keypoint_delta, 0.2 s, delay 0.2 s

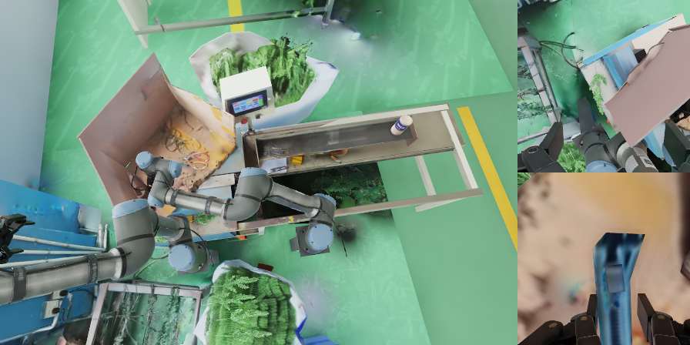R -509 1427 366, 2 98 -17, -100 0 -8, 37. L -755 892 65, 4 98 20, 32 -20 92, 87. Camera 1447, 0 95 30, 100 0 0

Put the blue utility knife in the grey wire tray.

R547411500461499496536499502 L500500500501499504498501496
